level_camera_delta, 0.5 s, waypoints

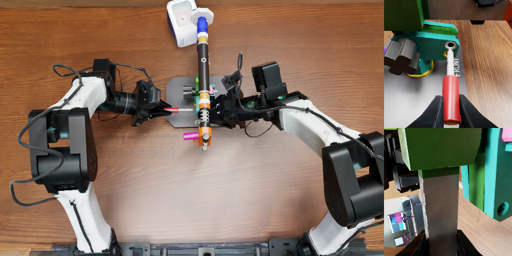R 34 780 288, -91 41 -3, 41 91 0, 23. L -68 818 320, 91 41 1, 1 -2 -100, 14. Camera 896, 0 95 31, 100 0 0

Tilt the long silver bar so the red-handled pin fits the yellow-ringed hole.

R500500500500500500477 L497501501501501499486
